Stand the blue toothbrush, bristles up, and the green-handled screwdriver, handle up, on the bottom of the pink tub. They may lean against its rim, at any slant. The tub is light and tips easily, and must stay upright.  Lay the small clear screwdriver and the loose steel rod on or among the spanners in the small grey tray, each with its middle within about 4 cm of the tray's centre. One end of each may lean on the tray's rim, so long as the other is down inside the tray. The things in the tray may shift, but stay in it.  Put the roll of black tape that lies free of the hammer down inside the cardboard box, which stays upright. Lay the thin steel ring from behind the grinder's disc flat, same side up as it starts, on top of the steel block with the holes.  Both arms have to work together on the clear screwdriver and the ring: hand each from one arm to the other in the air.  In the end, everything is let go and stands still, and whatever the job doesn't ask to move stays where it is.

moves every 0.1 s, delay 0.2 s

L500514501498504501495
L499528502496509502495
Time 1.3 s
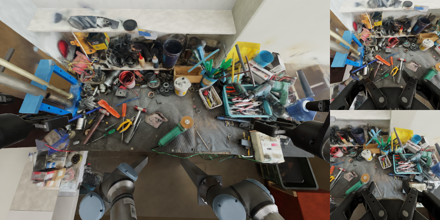C574 R587595268500588548600500499088 L405594274500588548600502496087

L498555503491517504484
L497578504488524506484
L496596505485529508479
L496607505484532508479
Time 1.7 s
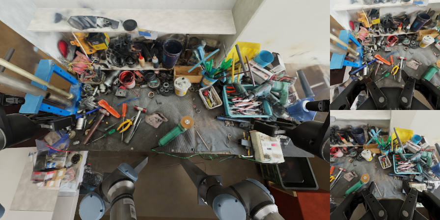C574 R587595268500588548600500499088 L405600274502589545599503489082

L496612506483534509479
L496615505482535509480
L496616505482535509478
L497616505482535509479
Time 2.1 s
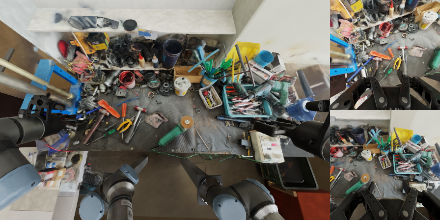C574 R587595268500588548600500499088 L404625276506594532593507464062

L497613504483535509479
L497611503483534508480
L498598502485530507484
L499586501487526506485
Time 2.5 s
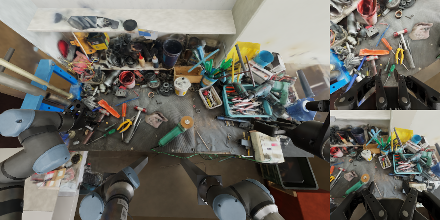C574 R587595268500588548600500499088 L403652277505599516578506438041

L500566500490520505491
L500551499492516504492
L500535499494511503500
L500524499496507502500
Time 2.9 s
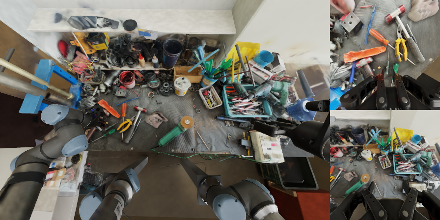C574 R587595268500588548600500499088 L402673278502600504562502421026

L500514499498504501500
L500508500
L500504500
L500502500
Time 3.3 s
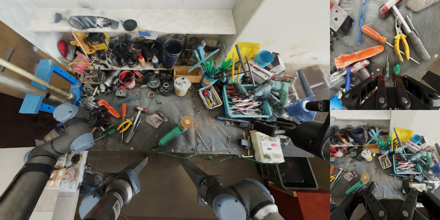C574 R587595268500588548600500499088 L402680278500600500556500417023

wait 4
L500504500
L500508499
L500515499
L500522499
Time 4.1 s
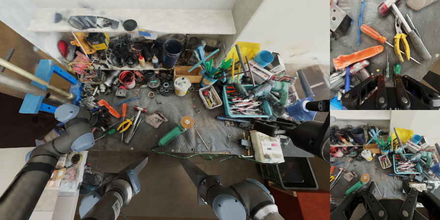C574 R587595268500588548600500499088 L402681278500600500555500417023

L500527499
L500530499500499500500
L501528499
L501525499
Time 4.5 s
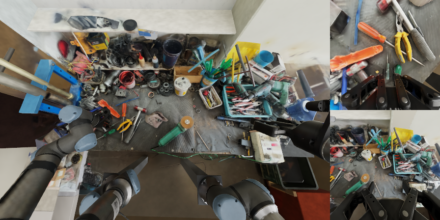C574 R587595268500588548600500499088 L402686278500600500555500417023

L500520500
L500516500
L500511500
L500508500
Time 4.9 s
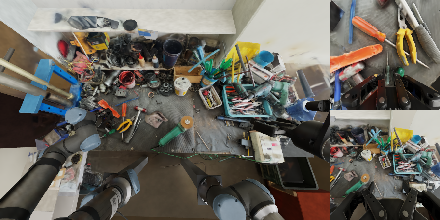C574 R587595268500588548600500499088 L402692277500600500556500417023

L500504500
L500502500
L500501500500499500476
L500501500500499500476
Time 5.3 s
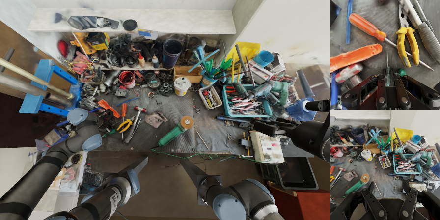C574 R587595268500588548600500499088 L402694277500600500556500417023

L500500500500499500476
hold
L500500500500500500488
L500500500500500500489
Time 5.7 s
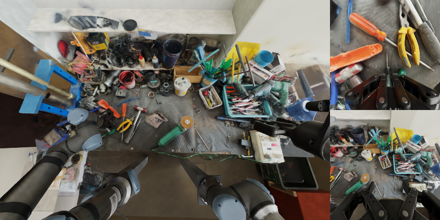C574 R587595268500588548600500499088 L402694277500600500556500417011

R489506502500500503500 L500491500500500500489
R478512505499500506500 L500481500
R457524510498500511492 L506461502499499499490
R439533514497500516492 L510444506499497498490
R425541517497500519486 L533438514496492493490
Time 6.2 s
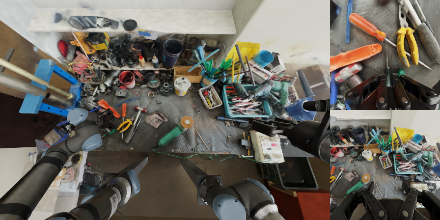C574 R585596268499588548600502499088 L403693277500600500557500418011

R416546519496500522486 L554437522493486488490
R412548519496500523484 L574442529490481483490
R410549519496500523488 L588446533488477479490
R409549519496500523486 L596449536487475478490
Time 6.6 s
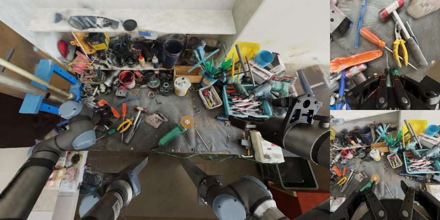C574 R569605273486588546599517499078 L409680280506600497561494421011

R409549519496500523489 L600452537486474477490
R409549519496500524486 L602453539486474476490
R409550519495500524489 L603454539486474476490
R410550519495500524486 L603454540486474476490
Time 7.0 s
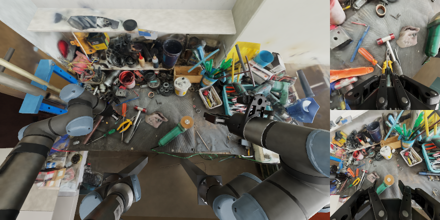C574 R547616278469585543594535498067 L431668288525596490573475436011

R410551519495500524488 L604454540486474476490
R413552521496500524486 L606461538485473475490
R414554523496500524489 L608467537485472474490
R425551523496500522488 L599483529486474476490
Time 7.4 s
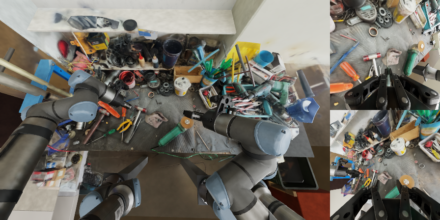C574 R525628283452578541585553497056 L456657297546588487577453457011

R434548522497500519491 L590496522487476478490
R449539518497500515492 L570506514489481482490
R461531514498500512495 L554512507491485486490
R473522510498500508500 L537512503494490490490
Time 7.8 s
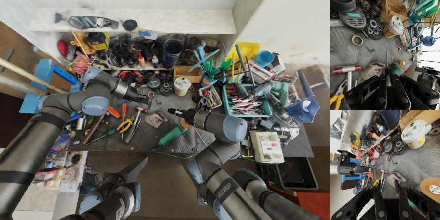C574 R506640289439569539573568495045 L480652305565575490573434481011

R482516507499500506500 L524511501496493493490
R489510504499500503500 L515507500498496496490
R494506502 L508505500499498498490
R497503501 L504502500
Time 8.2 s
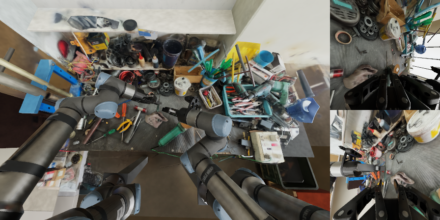C574 R499647292433564538568573494041 L490655306573568492568427492011

R498501501 L502501500
hold
hold
hold
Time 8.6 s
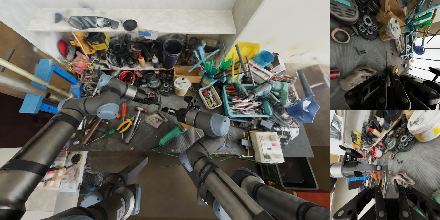C574 R498648293433564537567574493041 L492656306574567493567426494011

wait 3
R495505502
R489510504
R483515507
R478520510
R478519510
R480518509
R485514507
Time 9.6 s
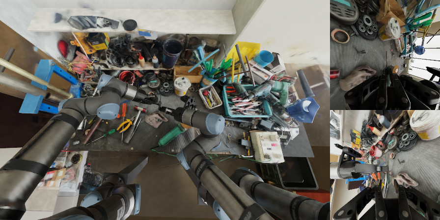C574 R494651294433564537567574493041 L492656306574567493567426494011

R490510505
R494506503
R497503501
R498502501500500500460
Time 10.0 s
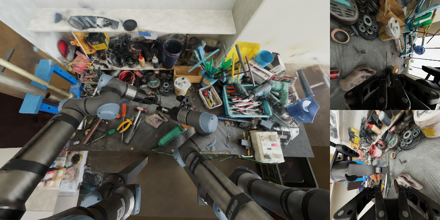C574 R490654296433564537567574493041 L492656306574567493567426494011

R499501500500500500460
R500501500500500500460
hold
R500500500500500500468
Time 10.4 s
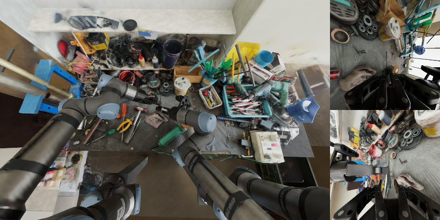C574 R489655296433564537567574493037 L492656306574567493567426494011

R500500500500500500483
R500499500500500500490
R500499500500500500490
R500499500500500500490 L500500500500500500519
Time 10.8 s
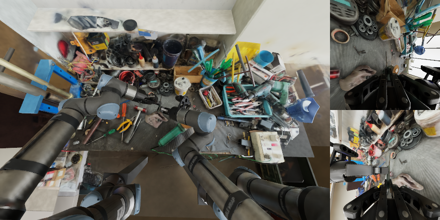C574 R489655296433564537567574493011 L492656306574567493567426494011

L500500500500500500519
L496496501500500500513
L491492501500500500513
L482484502500500500492
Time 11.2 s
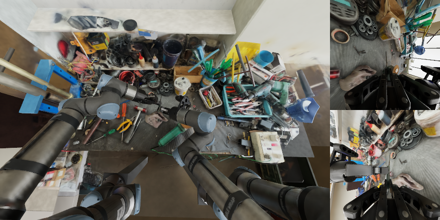C574 R489655296433564537567574493011 L492656306574567493567426494015

L473477504501500500482
R507493496 L463476508503504502479
R514487493 L455478511505507505480
R538485493501498496490 L450490516508514509492
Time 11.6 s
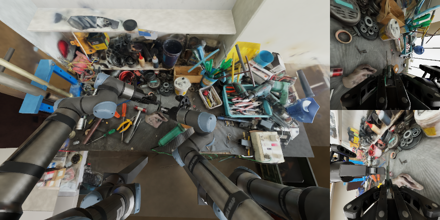C574 R489655296433564537567574493011 L488653306574567492567426494019

R560485494501497491490 L446501520510520513493
R583494503502494484490 L446512524512524516500
R598503510502492479490 L446520526513527518505
R609512517502491475490 L447524527514528519507
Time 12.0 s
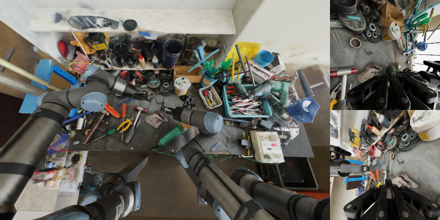C574 R496651295434566537569572495010 L477650309568572489570431483004

R614516521502490472490 L447527528515529519507
R617518523502490471490 L448528528515529520511
R619519524503489470490 L448528529515530520508
R619520524503489470490 L450529528515530520508
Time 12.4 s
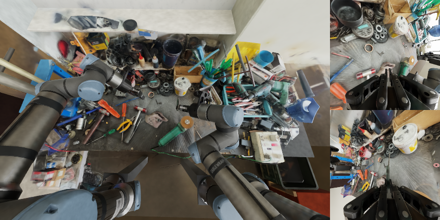C574 R521653299446577534582557501010 L464656316553583484573446459010

R620520524503489470490 L451530528515530520507
R620520524502489470490 L454532527515529520507
R620521525502489470490 L456534525515529520507
R616524527502489469490 L462537523515529520507
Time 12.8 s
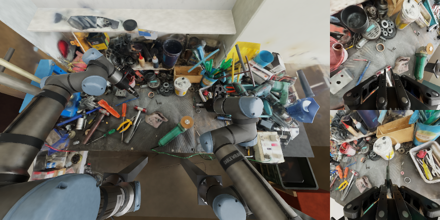C574 R550658305464587533593535510010 L452663322535593485567464435017

R612528530502489468490 L466540520515529520507
R591532531502490471490 L474540515513527518506
R571536532502491473490 L481539511512524516506
R546534528501493479490 L488533507509519513500
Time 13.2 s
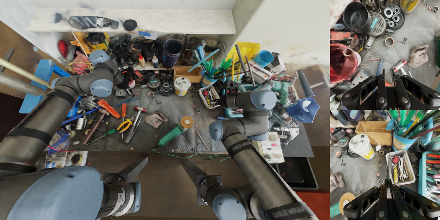C574 R577663311484593532598510519010 L443672328516598491554484417024

R527530524501495484490 L492527504507515510500
R514523518501497489490 L496520502505510507500
R506517513500498493490 L498514501503507504500
R502511508500498496490 L499509501502504503500
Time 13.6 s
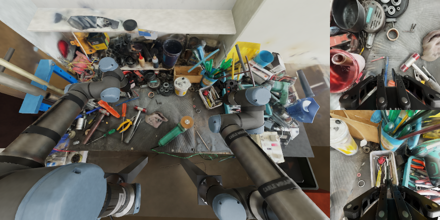C574 R591671318500594533596491525010 L439680330503600498540497408028

R501507505 L500505500501503501500
R501504502 L500503500
R500503501
R500502501
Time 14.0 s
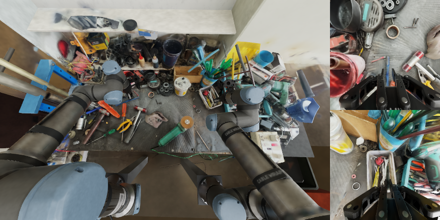C574 R592674320504594533595487527010 L439682330500600500536500407028

hold
hold
hold
hold
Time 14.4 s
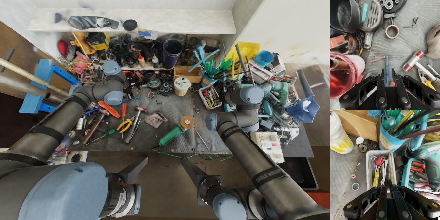C574 R592674321504594533595486527010 L439682330500600500535500406028

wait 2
R500507499 L500503500
R500515499 L500507500
R500525499500501500490 L500514499
R500532498 L500520499
R500532498 L500524498
R500529498 L500527498
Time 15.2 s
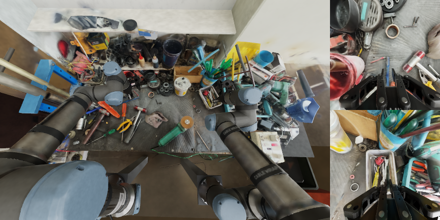C574 R592677321504594533595486527010 L439684330500600500535500406028

R500522499 L500526498
R500516499 L500524498
R500510499500501500514 L500519499
R500506499500501500512 L500515499
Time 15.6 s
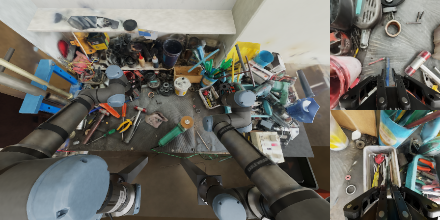C574 R592684321504594533595486527010 L439690330500600500535500406028

R500504499500501500512 L500510500
R500502499500501500512 L500507500
R500502499500500500511 L500504500
L500502500
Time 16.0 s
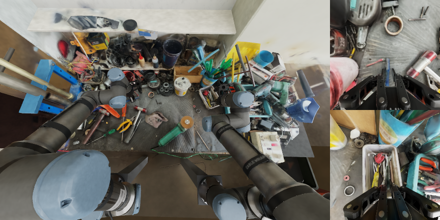C574 R591686321505594533595486526017 L439694330500600500535500406028

L500501500500499500471
L500501500500499500471
L500501500500499500471
hold
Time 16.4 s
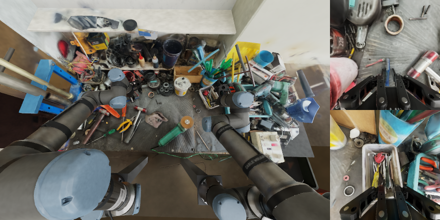C574 R591686321505594533596486526022 L439695330500600500535500406028

L500500500500500500485
L500500500500500500488
L500500500500500500488
L500500500500500500488
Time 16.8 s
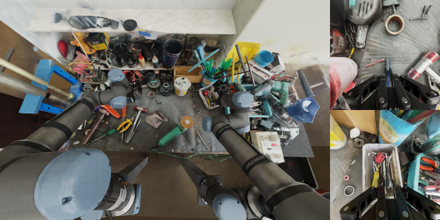C574 R591686320505594533595486526022 L439695330500600500535500407012

hold
R500491497 L500490500
R500483494 L500481500
R498467488 L500462500
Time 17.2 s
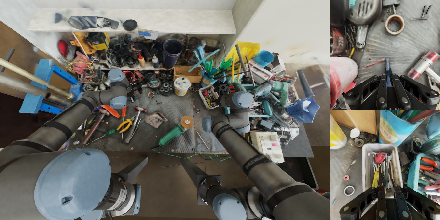C574 R591686320505594533595486526022 L439695330500600500535500407012

R497453482 L500444502
R491446469498499500500 L500429507504499495490
R487442457497498500500 L500419511506498491490
R478450440494497500500 L500410520512495481490
